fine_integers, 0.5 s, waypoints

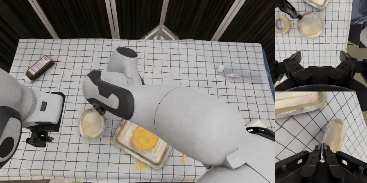R 428 154 97, -38 33 -86, -65 57 50, 4. L 328 260 302, -2 0 -100, -100 -3 2, 85. Camera 241 0 858, 36 1 -93, 6 -100 1
42817,15422,9716,11727,-25881,-6966,425,32827,26020,30184,22496,-21758,-274,8494

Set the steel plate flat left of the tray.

42742,15244,8478,11755,-25920,-6890,7,32824,26021,30182,22495,-21758,-274,8494
